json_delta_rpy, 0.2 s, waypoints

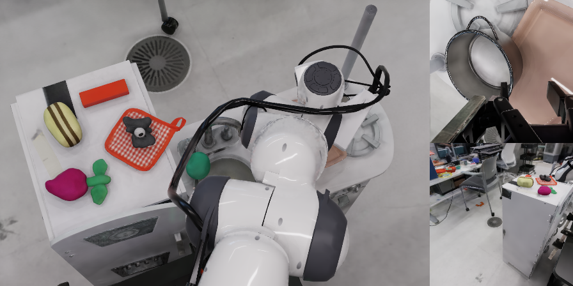R 569 -488 -259, 13 -18 -97, -60 77 -22, 48. Camera 96 -65 1054, 35 -13 -93, -34 -94 0

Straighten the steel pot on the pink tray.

{"arm": {"position": {"x": 10.2, "y": -14.7, "z": -30.4}, "rotation": {"roll": -0.4, "pitch": -1.1, "yaw": -0.7}}}
